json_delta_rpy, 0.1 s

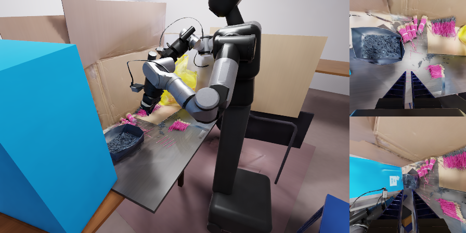R 411 82 325, 55 63 -55, -6 -63 -77, 25. L 346 298 180, 38 -22 -90, -16 -97 17, 15. Camera -85 1032 645, 32 -81 -50, -93 -37 0

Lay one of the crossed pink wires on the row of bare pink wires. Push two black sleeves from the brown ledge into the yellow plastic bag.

{"right": {"position": {"x": -4.7, "y": 3.7, "z": -17.9}, "rotation": {"roll": 4.5, "pitch": 1.3, "yaw": -2.9}, "grip": 0.23}, "left": {"position": {"x": -0.6, "y": -1.9, "z": -5.1}, "rotation": {"roll": 0.3, "pitch": 2.1, "yaw": 0.6}, "grip": 0.14}}
